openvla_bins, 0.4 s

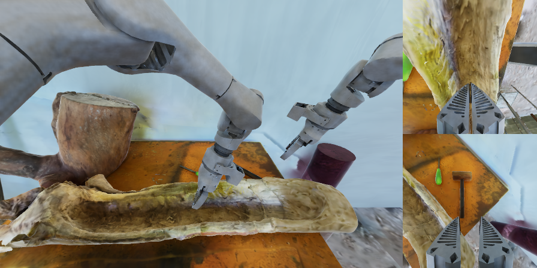R 362 77 621, -17 66 73, 66 -47 58, 60. L -21 257 531, -35 86 38, -2 40 -92, 3. Base. Camera 581, 1 -87 -50

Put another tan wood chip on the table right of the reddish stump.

128 128 128 128 128 128 128 96 82 122 134 134 111 2 128 128 128
